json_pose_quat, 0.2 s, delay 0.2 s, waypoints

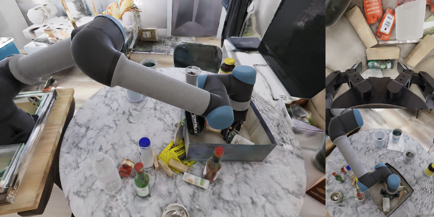R 884 -105 28, 7 -14 -99, 85 52 -1, 85. Camera 516 -519 623, 11 72 -69, 99 -15 0
{"arm": {"position": [0.884, -0.105, 0.028], "rotation": [0.064, 0.488, 0.869, -0.043], "gripper": 0.085}}

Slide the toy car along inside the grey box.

{"arm": {"position": [0.885, -0.107, 0.019], "rotation": [0.068, 0.493, 0.867, -0.039]}}
